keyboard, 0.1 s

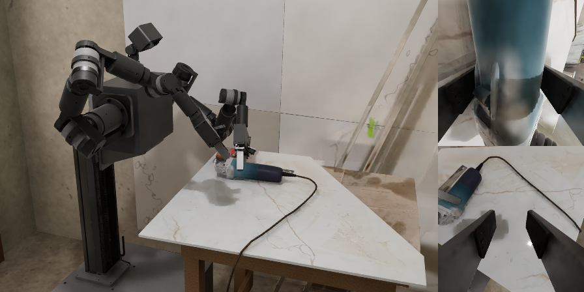R 18 597 1568, 57 81 11, 18 0 -98, 38. L 87 758 1812, -3 77 -64, -17 -63 -76, 66. Camera 806, 0 34 94, 100 0 0

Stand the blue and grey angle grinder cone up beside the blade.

R> x1 L> r1 s1 z14
